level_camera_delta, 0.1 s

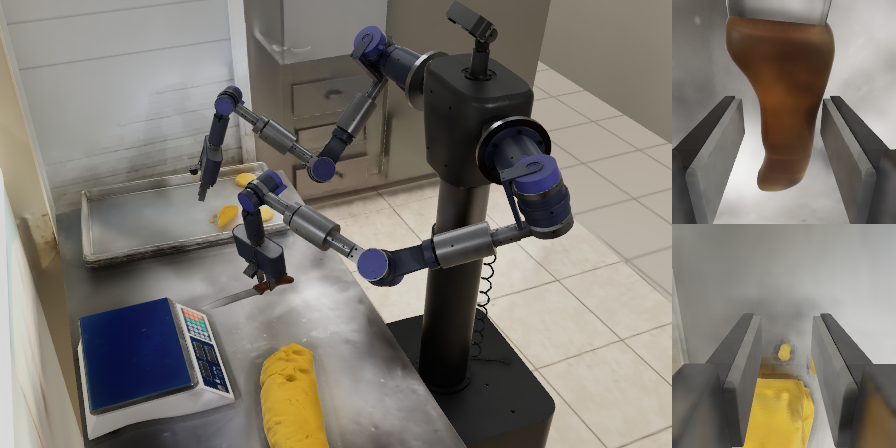R -415 1172 1874, -31 95 -5, -19 -1 98, 22. L -187 1219 1504, 7 98 21, -75 -9 65, 34. Camera 1310, 0 56 83, 100 0 0

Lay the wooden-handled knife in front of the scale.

R501502499500500500499 L471507506506468499494
